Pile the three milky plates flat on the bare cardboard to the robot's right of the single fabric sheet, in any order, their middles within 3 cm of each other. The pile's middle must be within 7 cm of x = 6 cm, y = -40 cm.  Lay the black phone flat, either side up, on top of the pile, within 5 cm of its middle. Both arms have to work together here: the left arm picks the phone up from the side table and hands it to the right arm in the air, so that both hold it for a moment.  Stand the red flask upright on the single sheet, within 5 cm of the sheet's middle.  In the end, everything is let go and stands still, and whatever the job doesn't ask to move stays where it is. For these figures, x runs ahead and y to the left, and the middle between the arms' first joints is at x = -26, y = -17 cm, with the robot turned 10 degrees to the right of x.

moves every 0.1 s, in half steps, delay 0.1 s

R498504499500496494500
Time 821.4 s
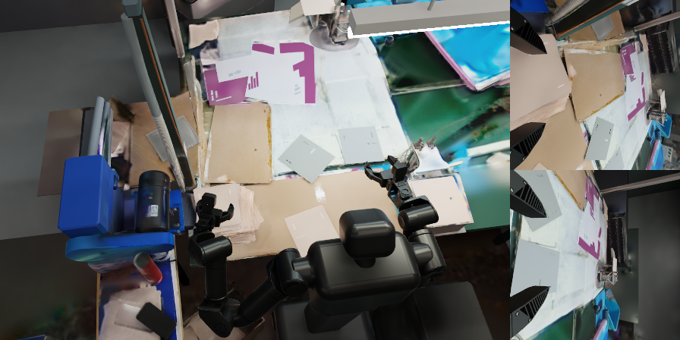C561 R628869468472525593596500529094e659900352 L466872419520557579597500475095e477874308

R496508499500494489500
R491520497500486477488
R487530495500480466488e604466506
R485542495500474453477e629446515
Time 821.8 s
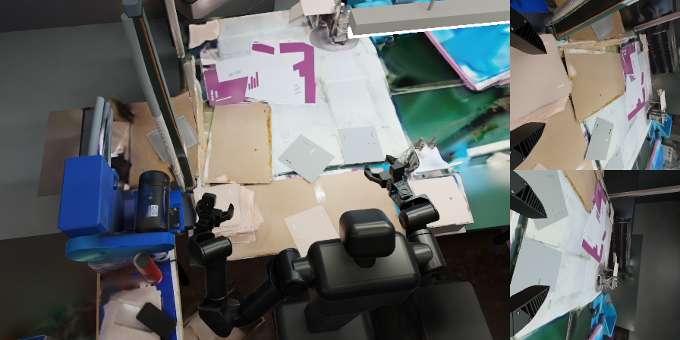C561 R627871468469528591593488535091e668897353 L466872419520557579597500475095e477874308

R482546496501470445482
R477552492499468442476
R477548492501466445484
R477548492501466445477
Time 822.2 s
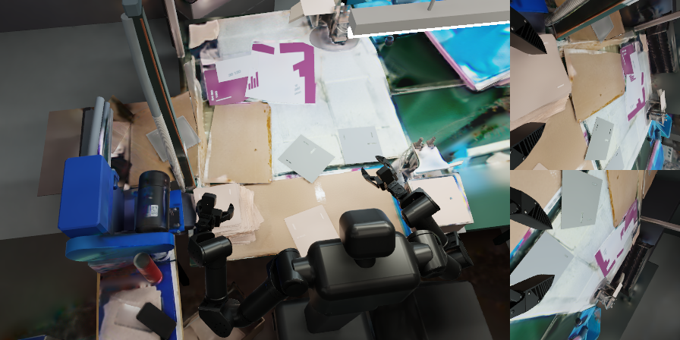C561 R623880467464541584572455553065e692883360 L466872419520557579597500475095e477874308

R481548495501468443483
R476548496501466443477
R474548497499464444484
R463548502499460449482
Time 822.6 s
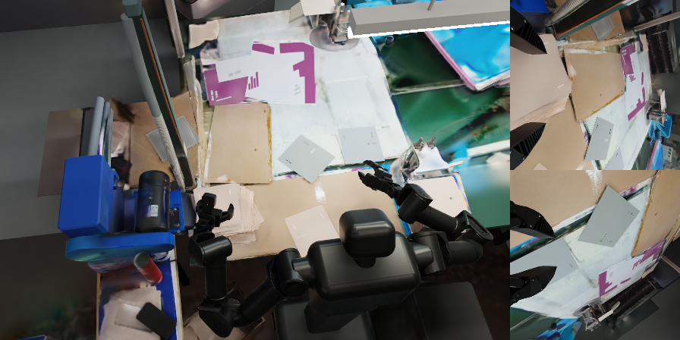C561 R619890466464555575534433566040e704864373 L466872419520557579597500475095e477874308

R455546507501456451488
R446550515497454456489
R439548521495452460493
R430544530493450466495
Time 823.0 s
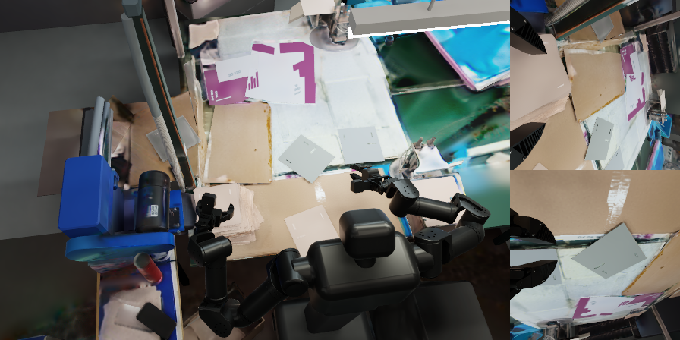C561 R608899467462569562488430570024e701853388 L466872419520557579597500475095e477874308

R426544535492448469500
R428540540493450472500
R431540539492454474500
R442550537494466481500
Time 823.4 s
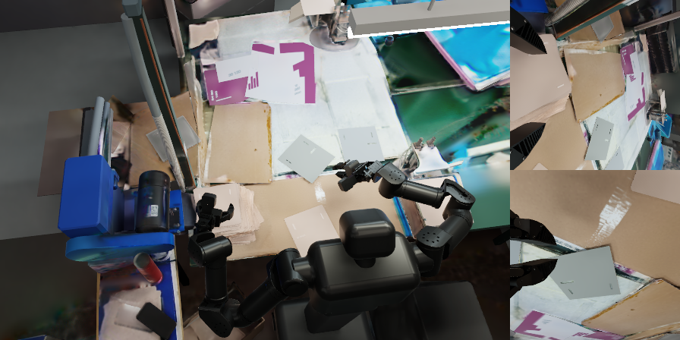C561 R592909473458581542448441562021e691852401 L466872419520557579597500475095e477874308

R456562535497478486500
R478556520498490493500
R490538511
R498520506
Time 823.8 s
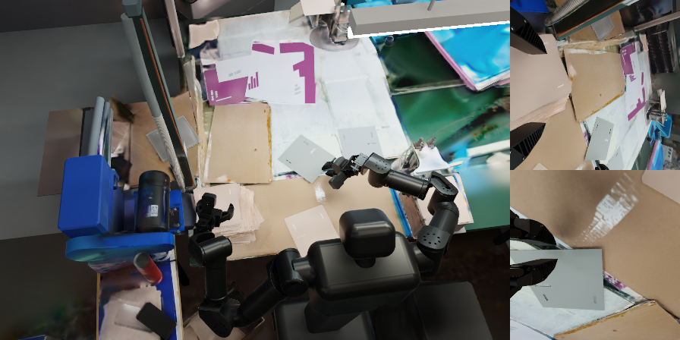C561 R584918478459585534435447554021e679853408 L466872419520557579597500475095e477874308

R496510499
hold
hold
R498514499
R496524501
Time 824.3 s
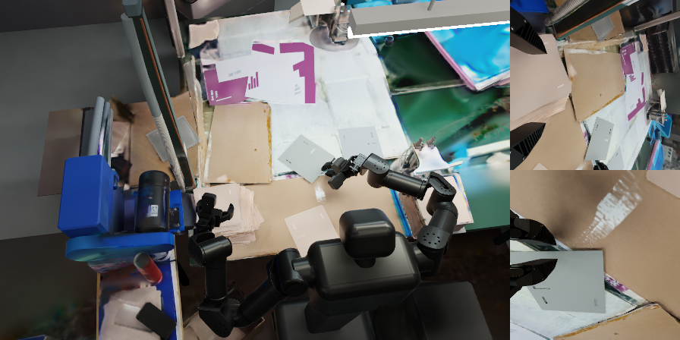C561 R584920478459585534435447554021e678854408 L466872419520557579597500475095e477874308

R492526505
R486520510499498497500
R484512514
R483502517
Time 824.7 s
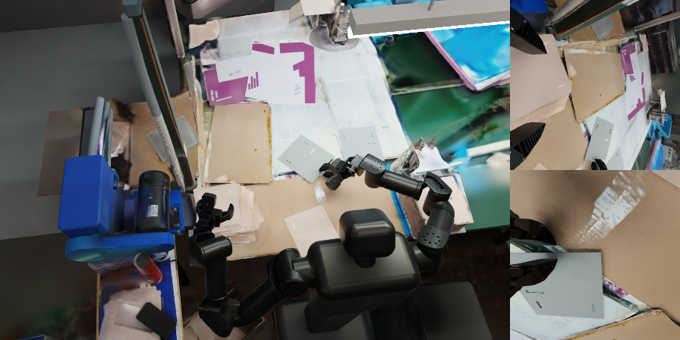C561 R581925480459585534434447554021e675856409 L466872419520557579597500475095e477874308

R491498512500500500480
R497498503500500500480
R501498503500500500487
R502500501500500500495
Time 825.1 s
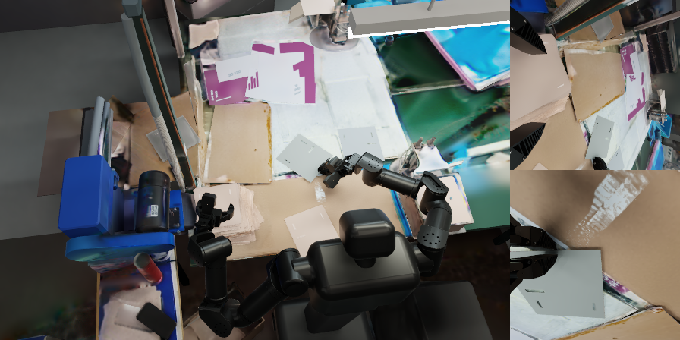C561 R580925481459585534434447554006e673856410 L466872419520557579597500475095e477874308

R503492497504500506495
R506482496509500512495
R511468493516502521500
R512454490522502527500
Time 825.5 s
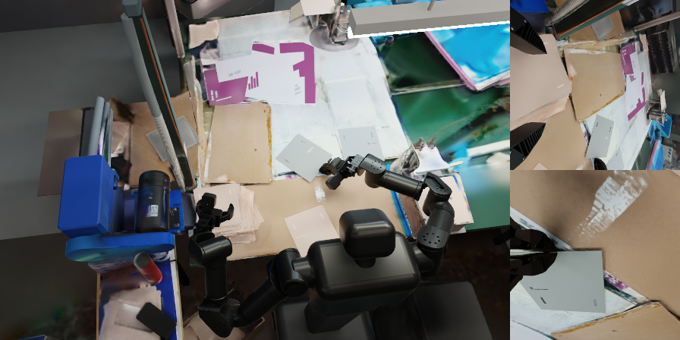C561 R580922481454580538438440551000e677856408 L466872419520557579597500475095e477874308

R513464488518500521500
R500500500500500500500
R500500500500500500500
R498488499504500506500
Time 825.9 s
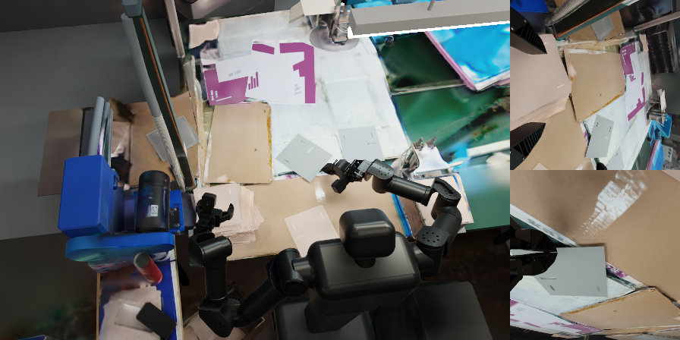C561 R582918480447573544444431546000e683857404 L466872419520557579597500475095e477874308

R507498498
hold
hold
hold
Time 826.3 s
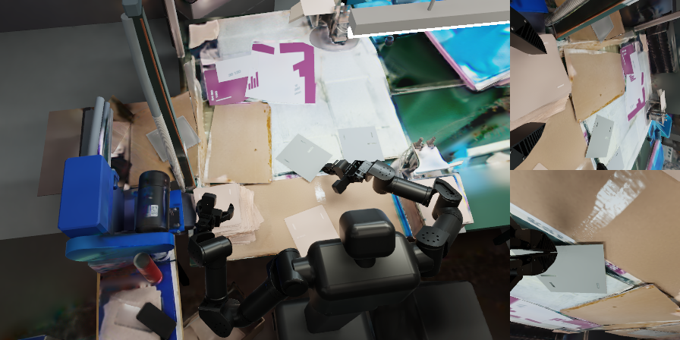C561 R582917480446571545445430546000e684857403 L466872419520557579597500475095e477874308

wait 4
R499494496498498495514
R497490490493498491507
R492478482488498485513
R488474474482496479509
R480496484485496482512
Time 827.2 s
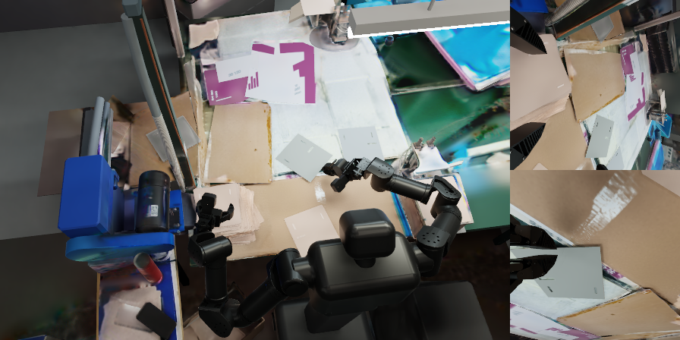C561 R582915477453579539439439550010e682855405 L466872419520557579597500475095e477874308

R479524499491496488508
R491540501495498492505
R496532505
R499518504
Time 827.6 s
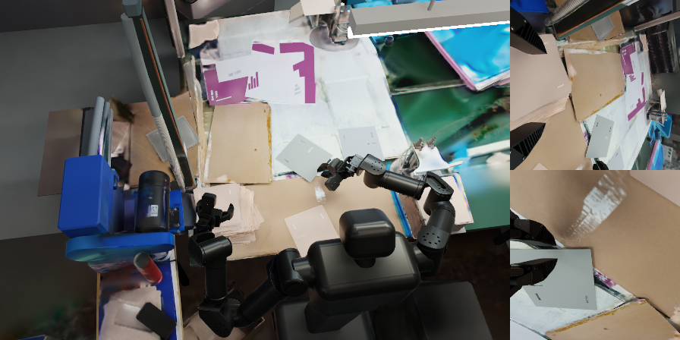C561 R578919476458584533433446552020e676855409 L466872419520557579597500475095e477874308

R500508500
hold
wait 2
R498514499
R497526501
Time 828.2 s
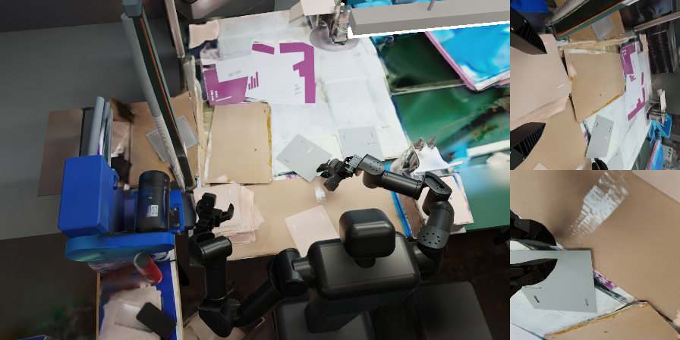C561 R578920477458585533433447552020e675856409 L466872419520557579597500475095e477874308

R492528504
R490524509
R484512514
R484506514
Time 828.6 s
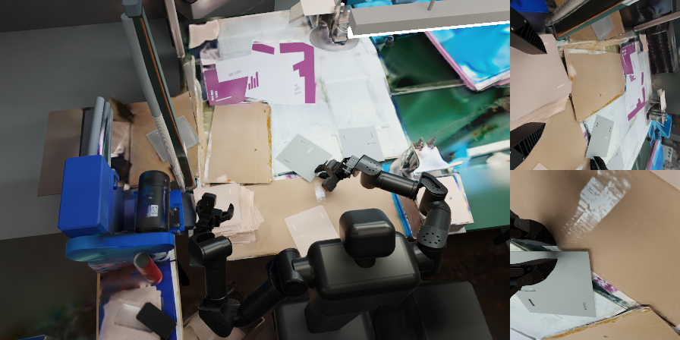C561 R576925478458585533433447552020e672857410 L466872419520557579597500475095e477874308

R488500509500500500480
R497500503500500500480
R502500501500500500487
R503500499500500500495
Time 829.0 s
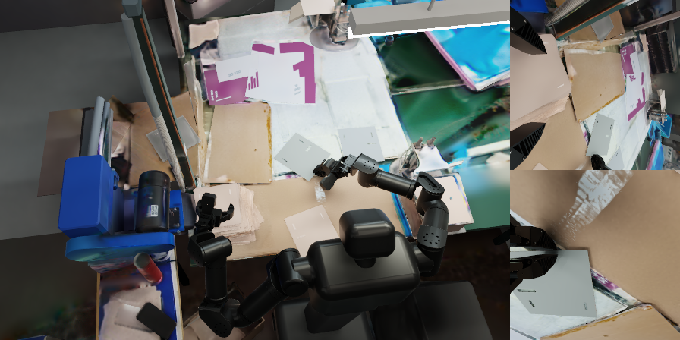C561 R574925479458585533433447552006e670857411 L466872419520557579597500475095e477874308

R503492497502500505495
R506482496507500511495
R511466493516502521496
R512454490522502527500
